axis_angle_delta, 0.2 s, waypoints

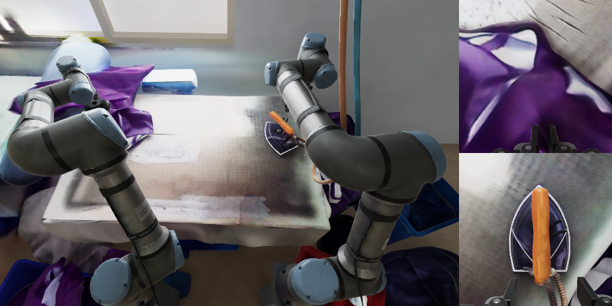R 675 -324 236, 0 0 -100, 51 -86 0, 62. L 680 546 132, -1 0 -100, -67 74 1, 13. Camera -82 -28 992, 56 -2 -83, -1 -100 2

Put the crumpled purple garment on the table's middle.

right position: 0.0 0.0 0.0; rotation: 0.40 -0.45 0.80 0.6; gripper: 6.2
left position: -1.7 -2.3 3.0; rotation: -0.28 -0.96 -0.04 0.4; gripper: 0.0
